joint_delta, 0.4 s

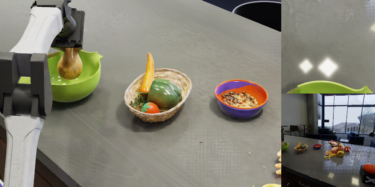R joints 42 131 137 -45 0 0, 443 395 125, 57 52 -64, 67 -74 0, 30. Camera -253 -621 791, 57 61 -55, 73 -69 0

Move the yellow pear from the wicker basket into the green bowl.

R501492421547502500470
